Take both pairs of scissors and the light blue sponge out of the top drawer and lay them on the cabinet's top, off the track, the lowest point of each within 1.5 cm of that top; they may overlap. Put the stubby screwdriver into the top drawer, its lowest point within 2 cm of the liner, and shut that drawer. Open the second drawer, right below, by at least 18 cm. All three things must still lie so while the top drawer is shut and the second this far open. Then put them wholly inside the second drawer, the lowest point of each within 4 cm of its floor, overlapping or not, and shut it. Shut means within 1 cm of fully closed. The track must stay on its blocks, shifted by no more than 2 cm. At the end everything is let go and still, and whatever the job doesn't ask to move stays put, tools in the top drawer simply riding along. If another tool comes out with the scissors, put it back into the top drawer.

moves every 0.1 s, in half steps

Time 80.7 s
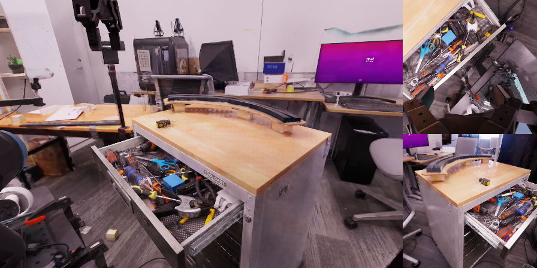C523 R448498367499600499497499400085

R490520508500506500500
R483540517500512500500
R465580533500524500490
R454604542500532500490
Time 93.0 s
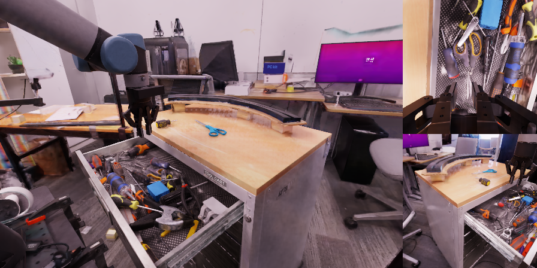C523 R446566411500600500432500427022

R454598502
R478594511
R486572509
R494534504
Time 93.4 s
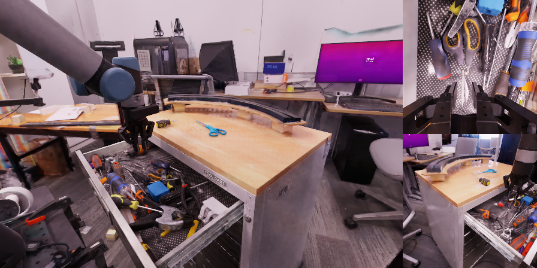C523 R441581412500600500432500427022

R496516502
hold
hold
R500526500
R502554500
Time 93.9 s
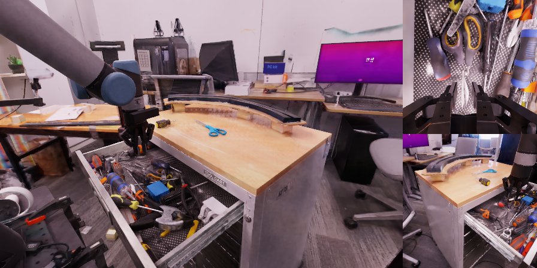C523 R441584413500600500432500427022

R504580500
R504588500
R502570500
R500548498
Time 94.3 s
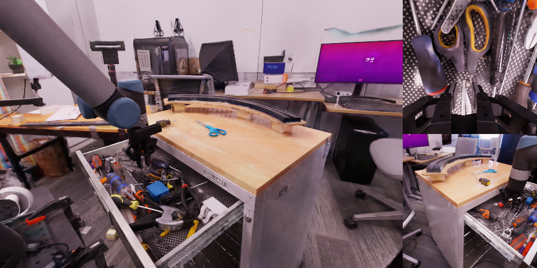C523 R442598413500600500432500427022

R500520498
R500510498
hold
hold
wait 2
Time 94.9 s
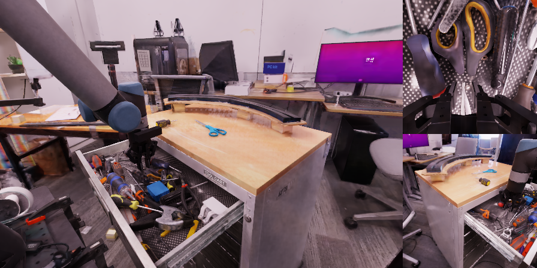C523 R441600413500600500432500427022

R500500500500502500478
R500498500500502500478
R500498500500500500480
R500498500500500500494
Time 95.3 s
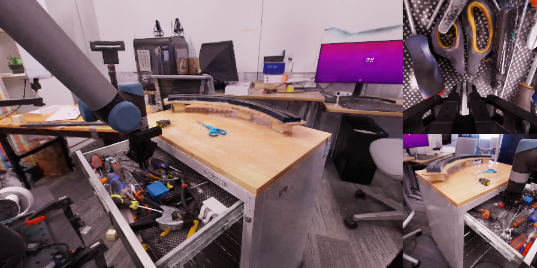C523 R441600413500600500432500427006

R486490513500500500494
R473484523500500500494
R465466529
R467452527
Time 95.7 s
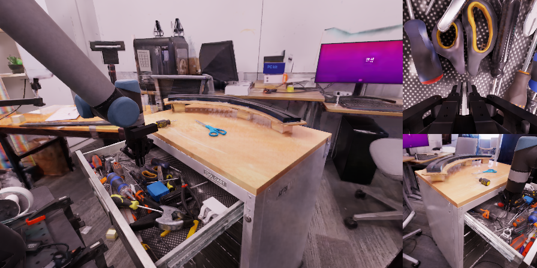C523 R437598415499600499432499427006

R479420521
R487400515
R496402508
R498420506
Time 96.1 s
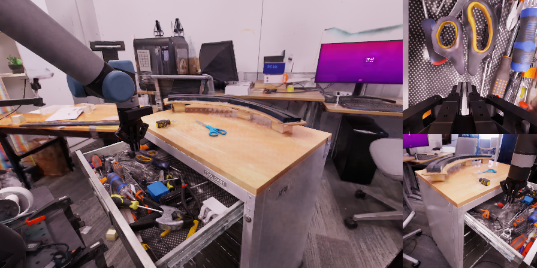C523 R434581418499600499432499427006

R500456504
R500478504
R500494502
R500494502
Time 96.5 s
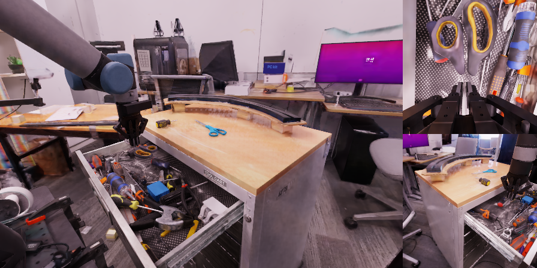C523 R434578418500600500432499427006

R500496502
hold
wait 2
R508478490
R517456479
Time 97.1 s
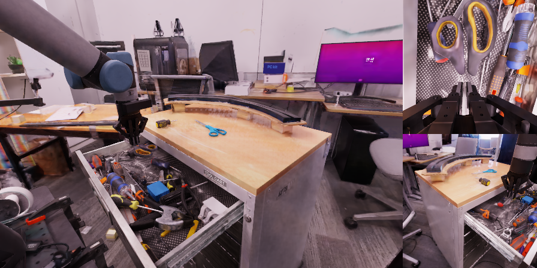C523 R435575417500600500432500427006

R543420464
R560404458500502500494
R597418476502506500494
R620448499502510500494
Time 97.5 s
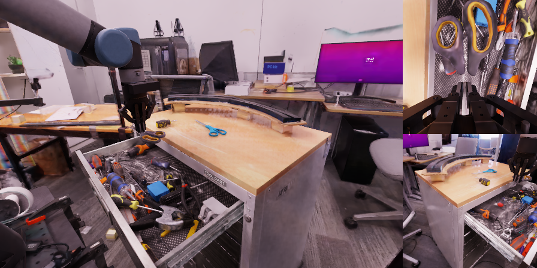C523 R448560412500600500430500428006

R643484524500512500494
R647500532500512502494
R642512536500510502494
R631512533500510502494
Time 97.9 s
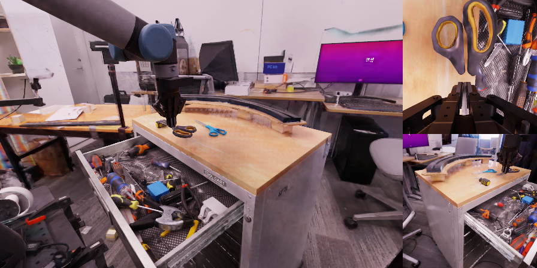C523 R473559418500600501426500433006

R589530522498508500494
R555548512
R516554501
R506548500
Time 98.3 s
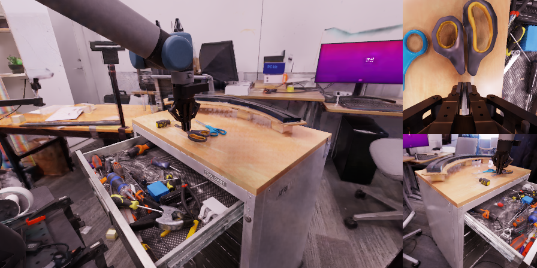C523 R483566421500600500424501435006

R498532498500500502518
R500520498500500502518
R498510496500500502518
R498510496498500502506
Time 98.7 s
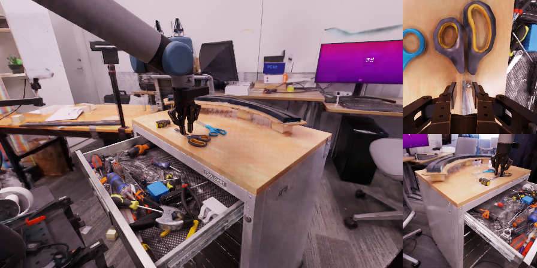C523 R483568420500600501424501435024

R498510496
R500506498
hold
R500478500
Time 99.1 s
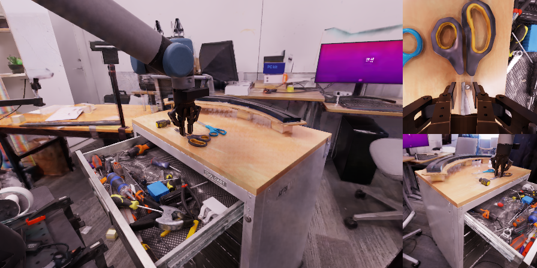C523 R483569420500600500424500435024

R500452498
R487446480
R476458461502502498500
R451480420502504498513
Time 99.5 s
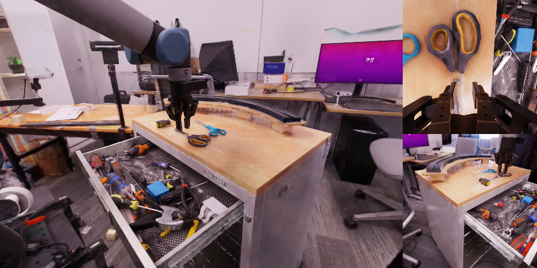C523 R481562417499600500424499435024

R436492392500506500513
R421498371500508500521
R421498369500508500510
R427512375502506498517
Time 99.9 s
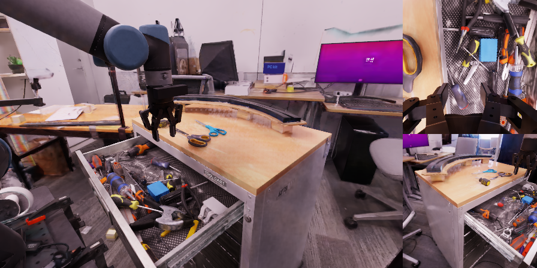C523 R466562393499600500421499439047

R435528386500504498509
R463568419500504498508
R486598445
R505598474
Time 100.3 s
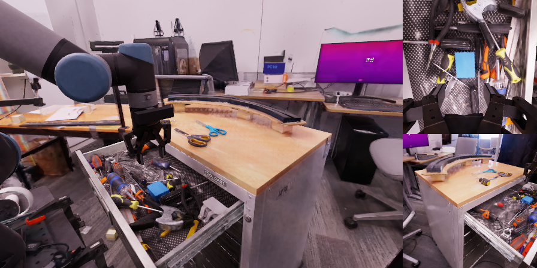C523 R460575379500600500419500441056

R505578484
R504538494
R502516496
hold
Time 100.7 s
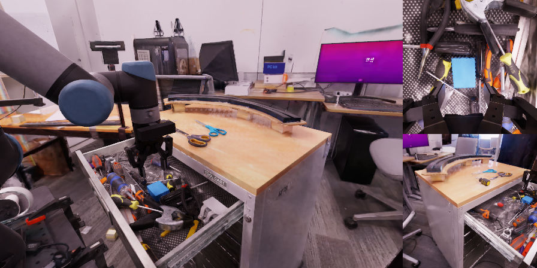C523 R460582377500600500419500441056

hold
R502522500500496500500
R502544498500492500500
R502566498500490500500
R500570498500494500500
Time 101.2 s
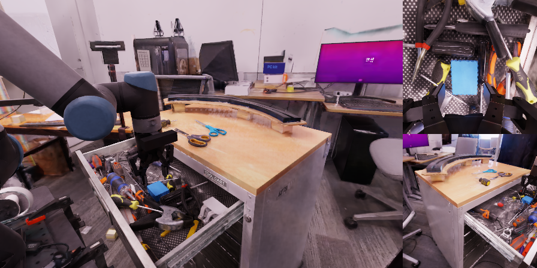C523 R461590377500600500422500437056

R500556500
R498538500
R500516500
R498508500
